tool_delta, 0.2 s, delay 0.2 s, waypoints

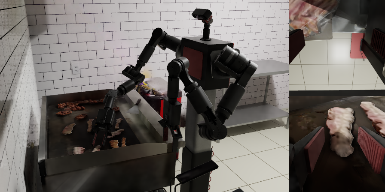R -246 730 1259, -13 47 -87, -99 -1 14, 48. L 113 621 1048, -2 100 0, -35 -1 94, 86. Camera 756, 0 34 94, 100 0 0

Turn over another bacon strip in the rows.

R492500507501500500499 L498501502500500500500
